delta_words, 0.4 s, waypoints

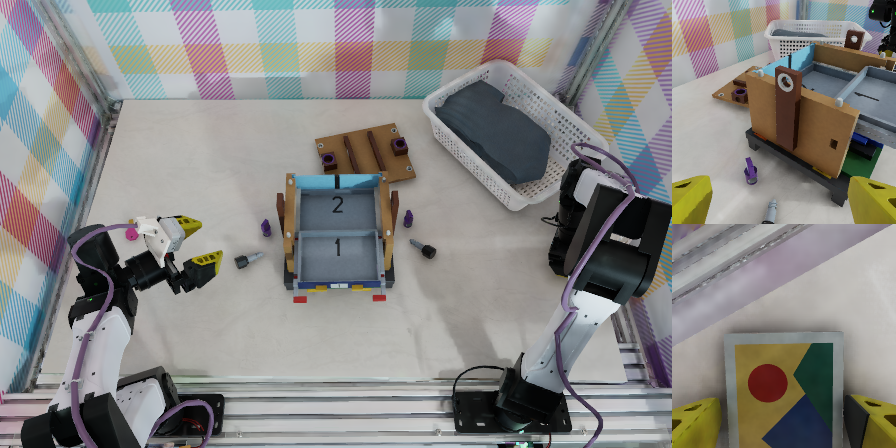R 478 952 465, 30 94 -15, -47 0 -88, 61. L -235 777 417, 78 20 59, 61 -1 -79, 69. Camera 967, -1 87 50, 100 1 0

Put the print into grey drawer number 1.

R left 1 up 4 close 46 L up 2 open 1
